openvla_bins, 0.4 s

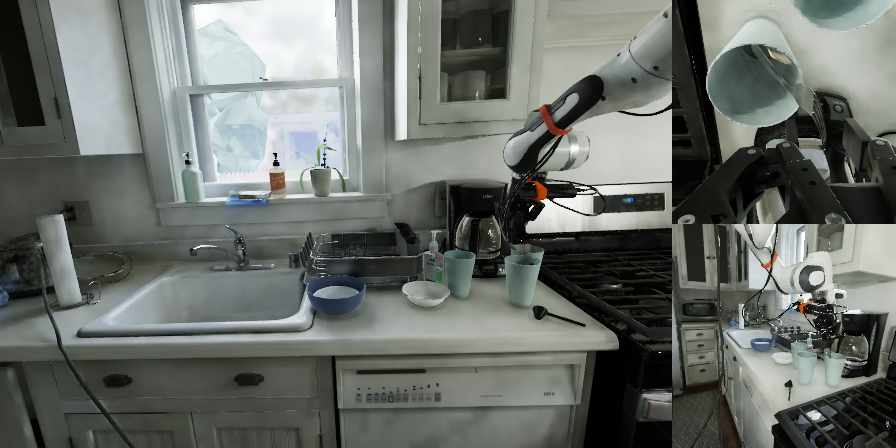R 527 16 1011, 1 86 51, -100 3 -2, 39. Camera 452, -4 -97 -22

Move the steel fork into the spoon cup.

128 136 133 128 128 128 110
